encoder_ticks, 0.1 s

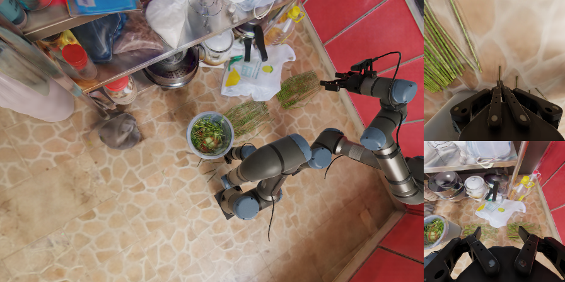R joints -73 -53 -111 -76 81 15, 374 -316 582, 51 0 -86, -2 -100 -1, 88. L joints -97 -123 -160 17 99 -249, 249 132 37, 9 16 -98, -88 48 0, 3. Camera 415 509 1404, -4 -25 -97, -47 -85 24
1223,1444,780,1186,2973,2224,88,944,652,228,2239,3179,-785,3

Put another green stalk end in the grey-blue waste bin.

1223,1444,780,1186,2973,2224,88,887,740,244,2127,3183,-842,2
